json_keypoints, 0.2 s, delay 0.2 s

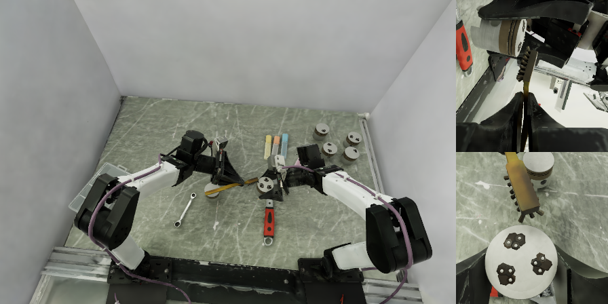R 244 -91 110, -1 94 -35, 100 2 1, 55. L 241 -14 173, -9 -96 -27, 11 -28 95, 6. Camera -109 26 901, 53 0 -85, -1 -100 0
{"right": {"points": [245.3, -203.2, 151.9, 206.0, -91.6, 109.3, 281.4, -90.2, 110.1]}, "left": {"points": [251.4, 100.5, 205.2, 242.3, -18.2, 185.1, 239.4, -10.8, 160.1]}}

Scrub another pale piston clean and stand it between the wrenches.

{"right": {"points": [245.3, -203.2, 151.9, 226.4, -91.1, 109.6, 260.8, -90.5, 110.0]}, "left": {"points": [250.5, 101.7, 207.3, 241.1, -16.1, 184.3, 238.9, -10.5, 165.2]}}
